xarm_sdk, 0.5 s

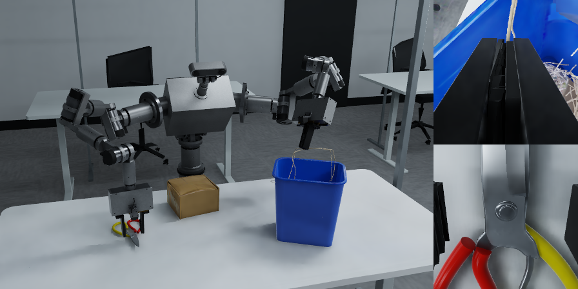R 759 -381 39, 1 -1 -100, 11 -99 1, 54. L 877 198 338, 41 -44 -80, -89 -36 -27, 1. Base. Camera 2185 -496 870, -90 27 -34, 28 96 0
right.set_servo_cartesian([759.2, -381.3, 39.0, 179.6, -0.5, 6.4])
right.set_gripper_position(639)
left.set_servo_cartesian([876.7, 198.5, 338.3, -161.5, -32.5, -78.4])
left.set_gripper_position(7)
base.move(0.0, 0.0, 0.0)

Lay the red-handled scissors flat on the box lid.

right.set_servo_cartesian([758.5, -381.0, 16.1, 179.6, -0.3, 6.7])
right.set_gripper_position(137)
left.set_servo_cartesian([888.8, 194.0, 227.2, -169.1, -28.9, -74.6])
left.set_gripper_position(0)
